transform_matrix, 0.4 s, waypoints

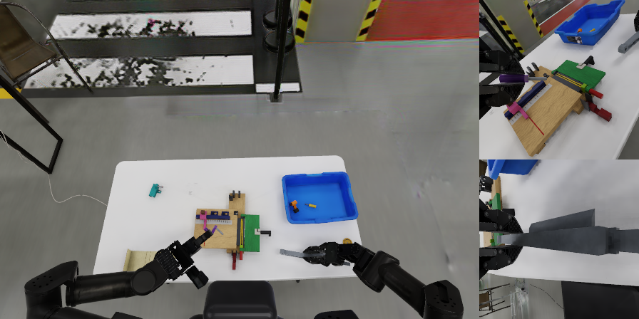R 306 -281 64, 9 68 -73, -98 17 3, 18. L 359 122 198, 59 -41 -70, -33 67 -66, 14. Camera 55 -30 1339, 49 2 -87, 1 -100 -2
right matrix: -0.150 -0.984 0.094 0.306 -0.716 0.174 0.677 -0.281 -0.682 0.034 -0.730 0.064; gripper: 0.018
left matrix: -0.740 -0.329 0.586 0.359 -0.620 0.671 -0.406 0.122 -0.260 -0.664 -0.701 0.198; gripper: 0.014

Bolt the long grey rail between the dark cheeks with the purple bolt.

right matrix: -0.466 -0.810 0.356 0.368 -0.597 0.584 0.550 -0.178 -0.653 0.043 -0.756 0.100; gripper: 0.000
left matrix: -0.732 -0.333 0.594 0.360 -0.628 0.667 -0.400 0.203 -0.263 -0.666 -0.698 0.208; gripper: 0.000
